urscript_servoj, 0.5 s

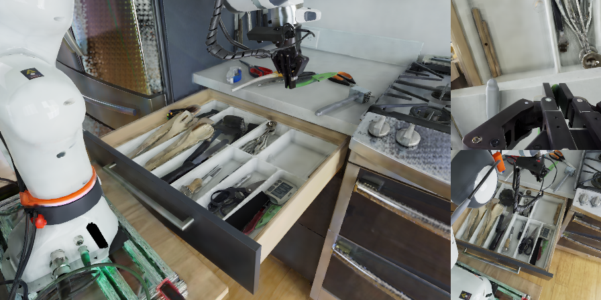R joints 2 22 -4 -102 -10 127 14, 653 -55 76, 2 -18 -98, 18 97 -17, 13. Camera -63 -514 412, 56 59 -57, 72 -70 -2
servoj([0.0385, 0.3919, -0.0771, -1.7883, -0.1767, 2.2162, 0.2385])
rq_move(217)

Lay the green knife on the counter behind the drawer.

servoj([0.0531, 0.5214, -0.0784, -1.6752, -0.1622, 2.1994, 0.3064])
rq_move(254)
